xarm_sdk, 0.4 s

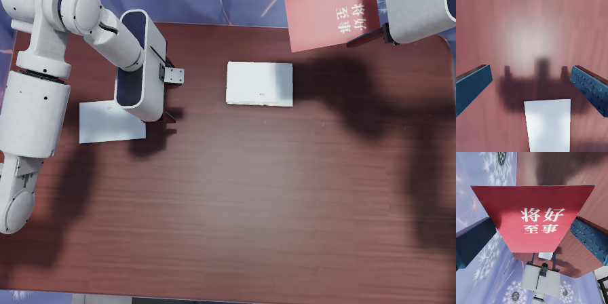R 584 -208 252, 18 34 -92, -96 -14 -24, 90. L 517 103 66, 4 -19 -98, -100 2 -5, 93. Camera 232 -14 785, 23 0 -97, 0 -100 0
right.set_servo_cartesian([584.4, -208.3, 251.9, -165.5, 17.3, -77.4])
right.set_gripper_position(816)
left.set_servo_cartesian([516.9, 103.5, 66.4, -177.2, -11.0, -91.5])
left.set_gripper_position(842)

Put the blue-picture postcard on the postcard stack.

right.set_gripper_position(772)
left.set_servo_cartesian([491.2, 179.9, 58.1, -177.1, 12.6, -86.1])
left.set_gripper_position(850)
